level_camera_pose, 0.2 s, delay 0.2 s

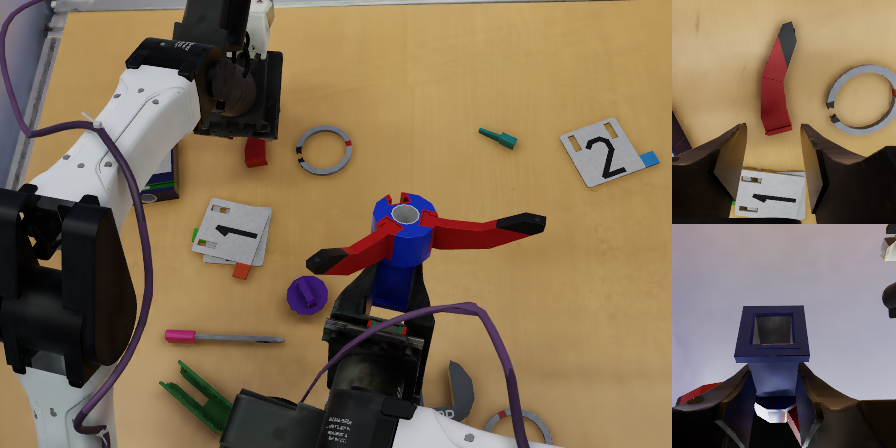R -10 623 253, 22 35 91, -97 -5 25, 31. L -189 795 522, 5 87 49, 99 1 -12, 46. Camera 854, -9 90 43, 99 10 0
R497656313522535591403495525031 L453699381505587549599501488046

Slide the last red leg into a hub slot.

R497656313522535591403495525016 L452703383508585551599498489048
